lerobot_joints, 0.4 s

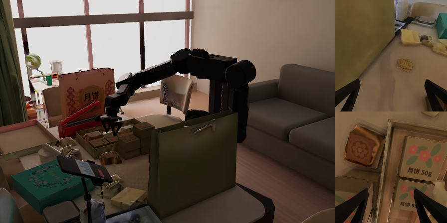R joints -60 41 70 -88 -72 -43 77, 619 -257 122, 15 3 -99, 0 -100 -3, 70. L joints -9 8 -24 123 -32 32 -59, 467 153 168, 85 31 -42, 34 -94 0, 99. Torso joints 80. Base. Camera 1538 1160 848, -65 -68 -34, -73 69 0
{"right_j1.pos": -59.5, "right_j2.pos": 41.4, "right_j3.pos": 70.0, "right_j4.pos": -87.9, "right_j5.pos": -72.1, "right_j6.pos": -42.7, "right_j7.pos": 77.2, "right_grip.pos": 70, "left_j1.pos": -8.7, "left_j2.pos": 7.7, "left_j3.pos": -23.8, "left_j4.pos": 123.3, "left_j5.pos": -31.5, "left_j6.pos": 32.3, "left_j7.pos": -58.6, "left_grip.pos": 99, "t1.pos": 80.0, "forward.pos": 0.0, "left.pos": 0.0, "turn_left.pos": 0.0}

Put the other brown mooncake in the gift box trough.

{"right_j1.pos": -65.7, "right_j2.pos": 26.8, "right_j3.pos": 76.3, "right_j4.pos": -75.4, "right_j5.pos": -75.5, "right_j6.pos": -58.8, "right_j7.pos": 75.9, "right_grip.pos": 71, "left_j1.pos": -8.7, "left_j2.pos": 7.7, "left_j3.pos": -23.8, "left_j4.pos": 123.3, "left_j5.pos": -31.5, "left_j6.pos": 32.3, "left_j7.pos": -58.6, "left_grip.pos": 99, "t1.pos": 80.0, "forward.pos": 0.0, "left.pos": 0.0, "turn_left.pos": 0.0}
